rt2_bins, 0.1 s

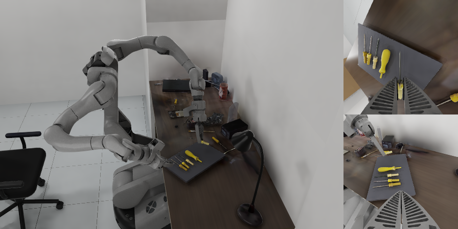R 287 -401 141, 66 35 -67, 47 -88 0, 0. L 493 -170 84, -2 -59 -81, 56 66 -50, 14. Camera 122 -1543 1239, 12 82 -56, 99 -14 0

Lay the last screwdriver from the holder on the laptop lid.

0 128 128 128 128 128 128 255 124 120 123 135 121 116 255
